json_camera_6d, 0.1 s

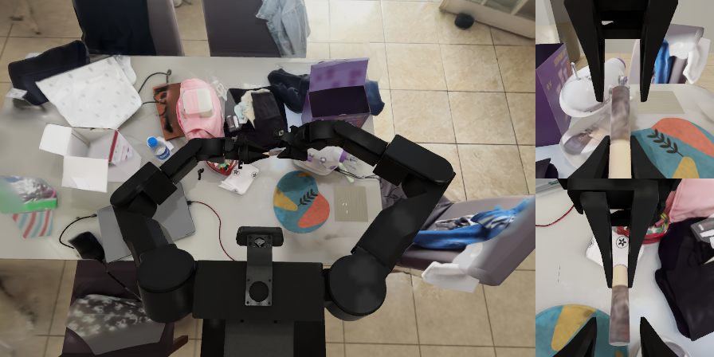R 42 -89 1033, -64 23 73, 2 -95 32, 34. L -6 -83 1055, 99 6 12, -2 95 -33, 15. Camera 1172, 0 -32 -95
{"right": {"position": [0.042, -0.089, 1.033], "rotation": [-0.771, -0.218, -0.598, 0.020, -0.947, 0.320], "gripper": 0.034}, "left": {"position": [-0.006, -0.083, 1.055], "rotation": [0.129, -0.321, -0.938, -0.019, 0.945, -0.325], "gripper": 0.015}}

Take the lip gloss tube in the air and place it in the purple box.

{"right": {"position": [0.037, -0.086, 1.040], "rotation": [-0.776, -0.220, -0.591, 0.017, -0.944, 0.328], "gripper": 0.034}, "left": {"position": [-0.006, -0.083, 1.055], "rotation": [0.129, -0.321, -0.938, -0.019, 0.945, -0.326], "gripper": 0.010}}
